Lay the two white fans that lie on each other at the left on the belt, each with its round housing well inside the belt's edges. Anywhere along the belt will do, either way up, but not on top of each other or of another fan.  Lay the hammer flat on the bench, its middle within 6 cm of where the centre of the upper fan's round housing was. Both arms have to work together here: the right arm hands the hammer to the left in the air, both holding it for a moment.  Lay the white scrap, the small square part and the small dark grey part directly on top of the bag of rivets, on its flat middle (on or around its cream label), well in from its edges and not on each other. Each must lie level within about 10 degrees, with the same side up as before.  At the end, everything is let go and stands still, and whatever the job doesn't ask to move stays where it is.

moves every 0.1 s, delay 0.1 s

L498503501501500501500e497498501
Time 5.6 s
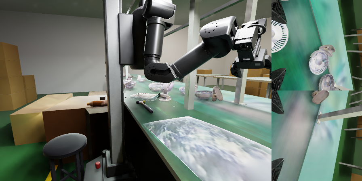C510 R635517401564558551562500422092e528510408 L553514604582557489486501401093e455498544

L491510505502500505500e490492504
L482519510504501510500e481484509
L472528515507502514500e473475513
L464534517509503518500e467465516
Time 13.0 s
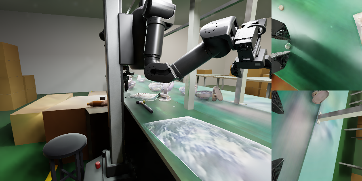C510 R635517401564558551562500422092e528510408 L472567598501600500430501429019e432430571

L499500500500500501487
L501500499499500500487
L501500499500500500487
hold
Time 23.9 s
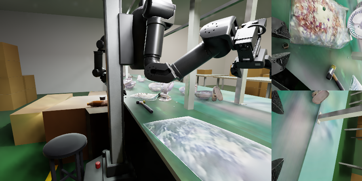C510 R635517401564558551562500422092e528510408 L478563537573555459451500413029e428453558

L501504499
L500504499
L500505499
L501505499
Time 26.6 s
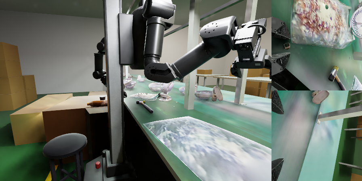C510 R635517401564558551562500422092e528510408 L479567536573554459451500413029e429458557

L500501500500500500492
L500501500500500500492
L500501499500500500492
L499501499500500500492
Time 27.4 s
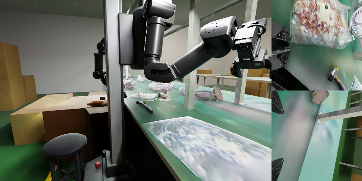C510 R635517401564558551562500422092e528510408 L480567536573554459451500413015e429458557

L499501501500500501495
L499495501500500501506
L499489500
L501483501
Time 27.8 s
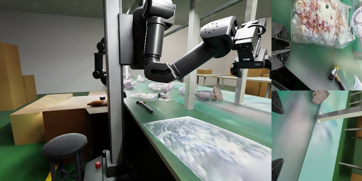C510 R635517401564558551562500422092e528510408 L479566536572555459451500413015e429456558

L503485502
L503485503
L503484503
L503482502
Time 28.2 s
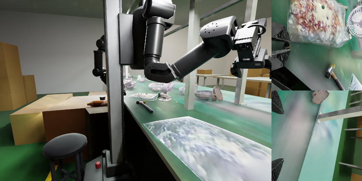C510 R635517401564558551562500422092e528510408 L478562535572555458450499413015e428451558

L503482502
L503482502
L504486503
L504486503
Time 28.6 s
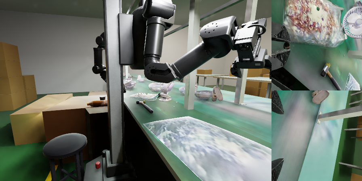C510 R635517401564558551562500422092e528510408 L478555535572555458450499413015e427445559

L504484503
L503483502
L503489502
L503494502
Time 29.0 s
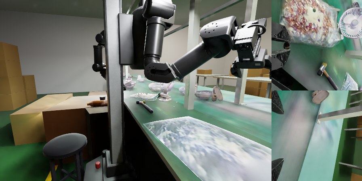C510 R635517401564558551562500422092e528510408 L478551535572555458450499413015e427440559

L503497502
L503497502
L504497502
L504497502
L503498501
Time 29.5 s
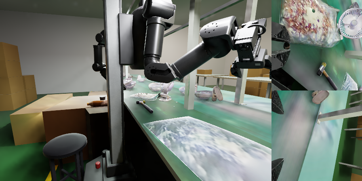C510 R635517401564558551562500422092e528510408 L479550536572555459450500413015e427439560

L501498501
hold
hold
hold
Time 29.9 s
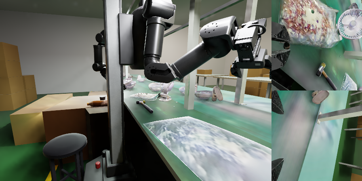C510 R635517401564558551562500422092e528510408 L479550536573555459451500413015e427439561

hold
L509503505e502503505
L531510516501500499500e508508519
L557516525502500498500e515513534
L576516524e523517543
L577512513498501499500e527516544
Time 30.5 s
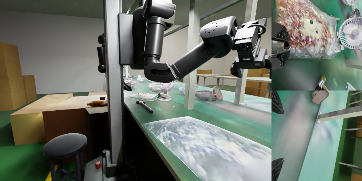C510 R635517401564558551562500422092e528510408 L495555545574556461452502412015e431442569

L565506502497502499500e526513537
L540502495498503500500e518508524
L516500495e508503510
L503500498
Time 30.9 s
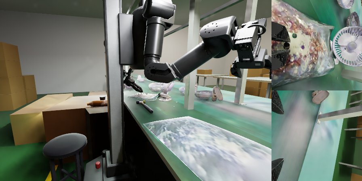C510 R635517401564558551562500422092e528510408 L516557547573554459451500413015e440446581

hold
hold
hold
L500505500500500500490
L500509500
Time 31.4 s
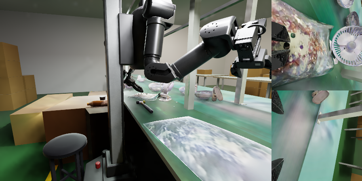C510 R635517401564558551562500422092e528510408 L517558546573554458450500413015e440447582

L499510499
L499509499
L499508499
L500505499
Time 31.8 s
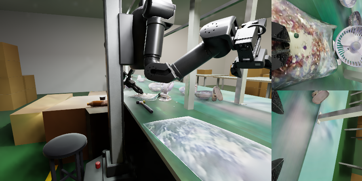C510 R635517401564558551562500422092e528510408 L517561547573555459450500413015e440450581

L500502499500500500514
L500500499500500500513
L499500499500500500510
hold
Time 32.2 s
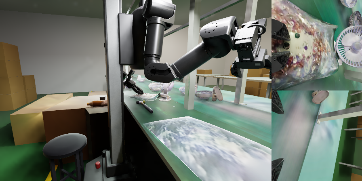C510 R635517401564558551562500422092e528510408 L517562547573554459450500413024e440451581

hold
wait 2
L500494499
L500488499
L500490500
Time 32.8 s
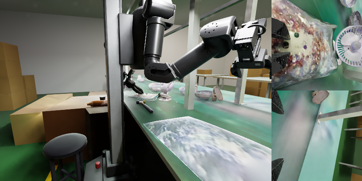C510 R635517401564558551562500422092e528510408 L517561546573554459451500413026e440450581

L500490501
L501487501
L501491501
L501497501
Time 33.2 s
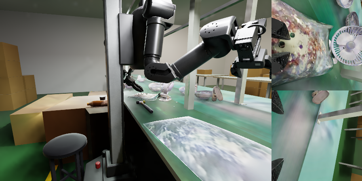C510 R635517401564558551562500422092e528510408 L517556546573554459451500413026e440445582

hold
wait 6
L499500505500498501500e498497498
L496500519502493504500e493489493
L490499537503487509500e488477486
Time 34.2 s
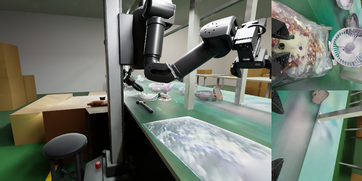C510 R635517401564558551562500422092e528510408 L517556548573556461453500412026e439443581

L482495552504483512500e485465481
L473488561506482514500e487455478
L465482563507482516500e491448477
L462476558507485516500e497446478
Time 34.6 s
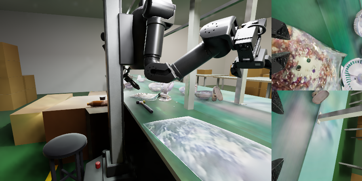C510 R635517401564558551562500422092e528510408 L508554570568571482476499403026e435430575

L465473548506488514500e502450480
L472475536504492512500e505459484
L483483521502496508500e504474490
L494492509502499503500e502489496
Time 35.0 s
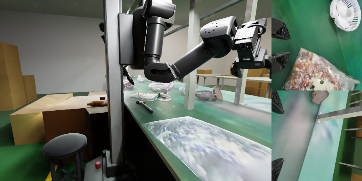C510 R635517401564558551562500422092e528510408 L496546586556583496491502400026e435413568

L499497501
L499499500
hold
hold
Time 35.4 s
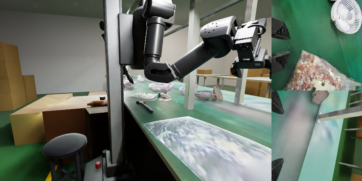C510 R635517401564558551562500422092e528510408 L495544588554584498492503400026e435410567

L494501513501497502500e499501499
L481504543503491506500e498503498
L468501575504483510500e497505498
L462492592504477510500e496506497
L465481589504476507500e496506497
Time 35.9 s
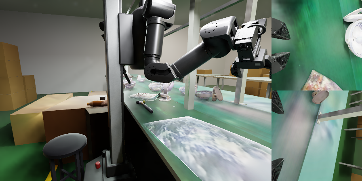C510 R635517401564558551562500422092e528510408 L485545608544590509510505401026e435411566

L473477571502478504500e497505497
L486481544501486501500e498503498
L497490519501495499500e499502499
L500497504
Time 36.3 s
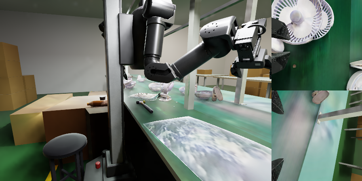C510 R635517401564558551562500422092e528510408 L475538632535591521534508406026e434412566

hold
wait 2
L503505502501499500500
L505510505502499501500
L507514504501499502500
